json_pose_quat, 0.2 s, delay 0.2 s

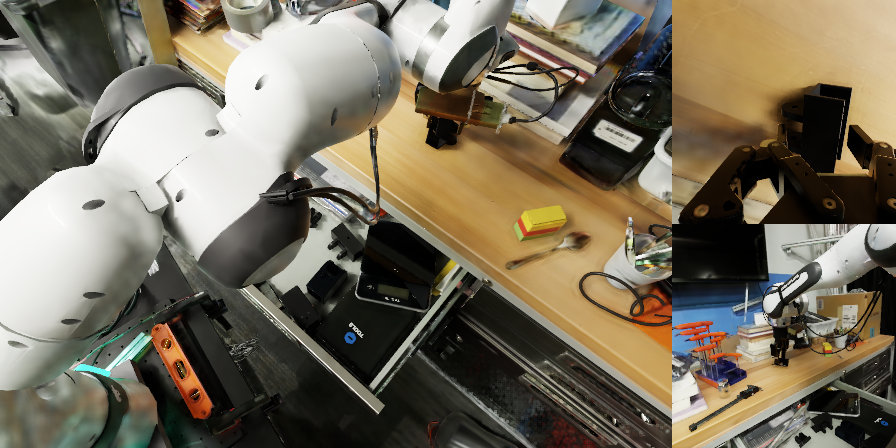R 782 129 375, 8 5 -99, -63 77 -1, 58. Camera 287 -242 1052, 25 40 -88, 83 -55 -2
{"arm": {"position": [0.782, 0.129, 0.375], "rotation": [0.049, -0.337, 0.940, 0.011], "gripper": 0.058}}

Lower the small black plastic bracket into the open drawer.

{"arm": {"rotation": [0.048, -0.337, 0.940, 0.011], "gripper": 0.018}}
